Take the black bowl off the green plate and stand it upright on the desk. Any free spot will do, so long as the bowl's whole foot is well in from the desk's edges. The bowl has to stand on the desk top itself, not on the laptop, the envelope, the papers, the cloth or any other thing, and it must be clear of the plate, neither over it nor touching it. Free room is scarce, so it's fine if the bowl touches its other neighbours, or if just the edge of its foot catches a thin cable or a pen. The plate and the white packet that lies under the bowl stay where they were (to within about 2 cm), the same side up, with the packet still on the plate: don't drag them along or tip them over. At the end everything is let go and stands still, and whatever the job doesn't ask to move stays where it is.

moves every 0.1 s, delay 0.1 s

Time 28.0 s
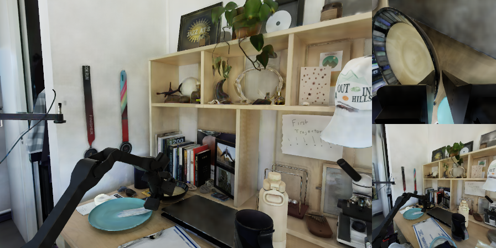C506 R470617481515585551475553419020

R498497498499500500507
R497492497
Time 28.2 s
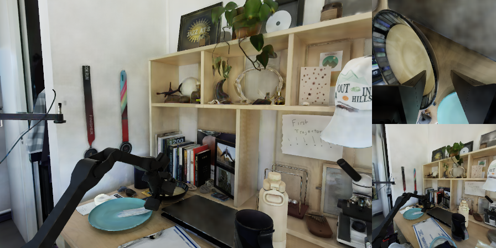C506 R471617480515585550474552419040

R497488495
R496486493
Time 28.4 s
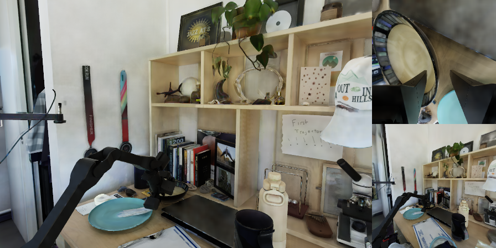C506 R470615480515585550474552419038

R497487492
R496487493
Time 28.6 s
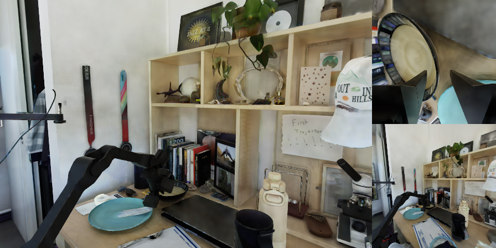C506 R470613479515585550475552419038

R497488494
R497488495
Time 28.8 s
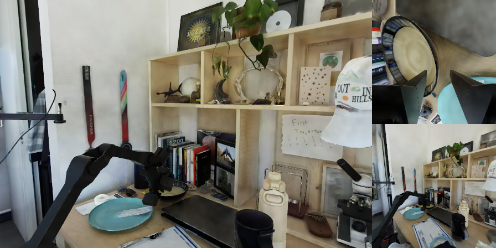C506 R469610477515585550474552419038

R498486495
R498485496
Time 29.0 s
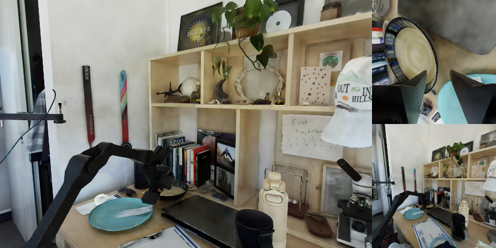C506 R469608476515585550474552419038

R497484496
R497485496
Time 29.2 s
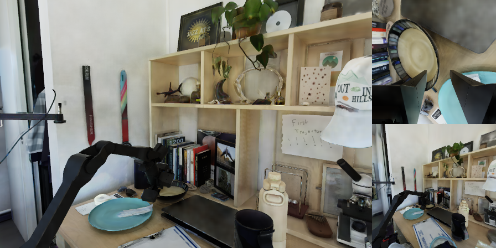C506 R469605475515585550474552419038

R497485496
R498488497
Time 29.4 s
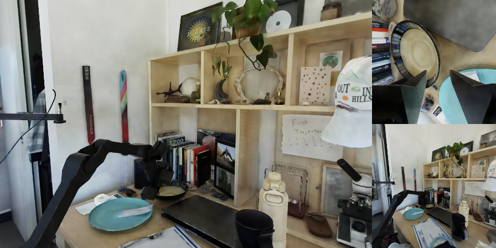C506 R469602475515585550474552419038

R498494499
R499498500
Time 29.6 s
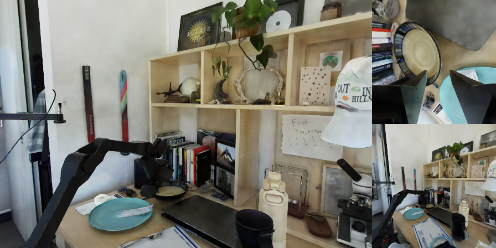C506 R468600474515585550474552419038

hold
hold
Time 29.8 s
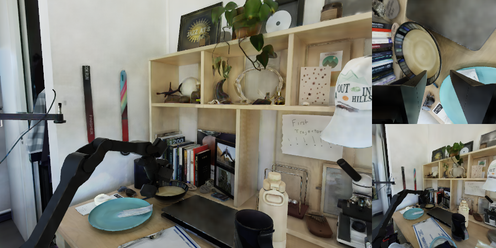C506 R469600474515585550474552419038

hold
hold
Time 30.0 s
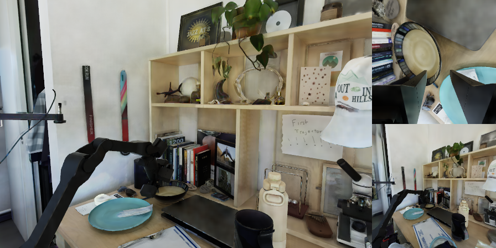C506 R468600474515585550475552419038

hold
hold
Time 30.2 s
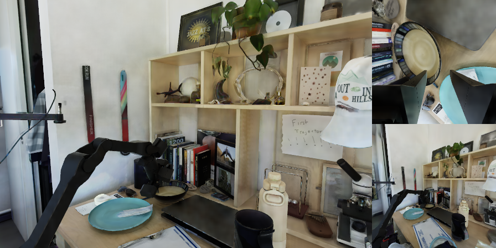C506 R468600474515585550475552419038

hold
hold
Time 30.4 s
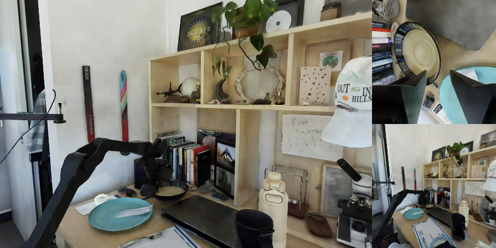C506 R468600474515585550475552419038

hold
hold
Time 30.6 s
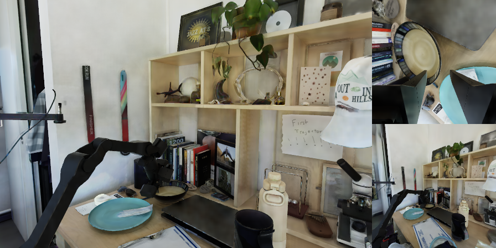C506 R468600474515585550475552419038

hold
hold
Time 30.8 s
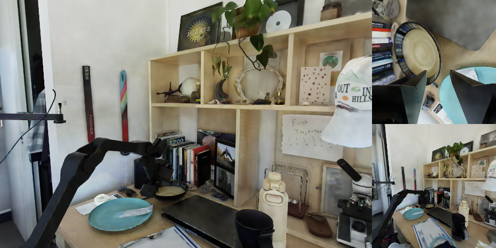C506 R468600474515585550475552419038

done
